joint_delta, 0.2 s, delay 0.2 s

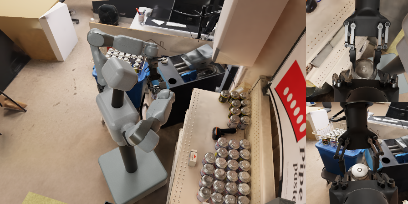R joints -58 -58 54 131 131 -13 -31, 305 54 166, 21 76 -62, 96 -26 0, 44. L joints 66 70 -52 -111 -96 5 66, 307 58 145, -9 -45 -89, -98 21 0, 78. Camera -179 -770 1267, 29 53 -80, 87 -49 0

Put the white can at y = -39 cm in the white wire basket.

R500500500500500500500456 L500500500499500500500460
